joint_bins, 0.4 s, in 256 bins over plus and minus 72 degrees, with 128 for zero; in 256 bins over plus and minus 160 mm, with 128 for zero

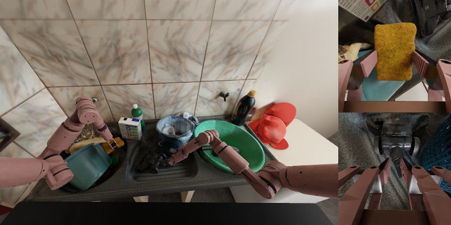R joints -64 98 73 -73 30 73 -34, 427 1 97, 11 50 -86, 91 -39 -11, 21. L joints -118 -87 118 -115 -21 126 -10, 462 329 223, 13 1 -99, -69 -71 -9, 61. Torso joints 232. Base. Camera 56 -1 804, 77 0 -63, 0 -100 0

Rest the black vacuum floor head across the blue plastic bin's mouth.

128 128 128 128 128 127 128 193 128 128 128 128 128 128 128 174 128 128 128 128
